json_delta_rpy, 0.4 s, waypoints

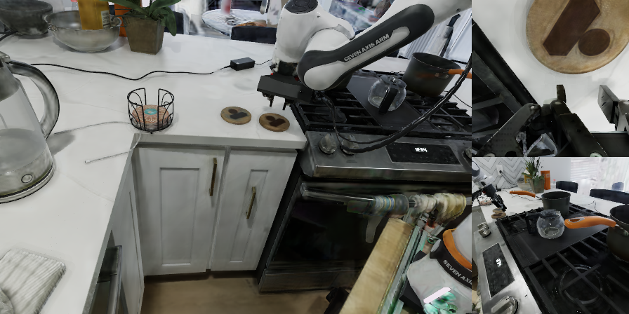R 605 -110 46, 18 -37 -91, 90 43 0, 36. Camera 209 635 461, 45 -64 -62, -74 -66 14

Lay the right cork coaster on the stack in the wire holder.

{"arm": {"position": {"x": -2.3, "y": 0.5, "z": 0.2}, "rotation": {"roll": 0.0, "pitch": 0.0, "yaw": 0.1}}}
